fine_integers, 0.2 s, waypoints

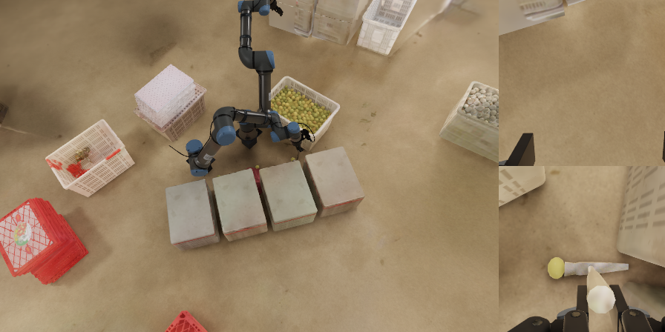R 379 416 238, 8 16 -98, 99 -16 6, 17. L -530 865 610, -9 49 -87, 99 15 -1, 87. Camera 1175 -363 2165, -41 19 -89, 54 84 -7
37946,41577,23782,-23247,-19923,-2612,1701,-53042,86522,60959,-17606,-20489,-4518,8740

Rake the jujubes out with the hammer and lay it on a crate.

36600,41713,23896,-23196,-19870,-2675,20,-53039,86520,60952,-17607,-20495,-4519,8748
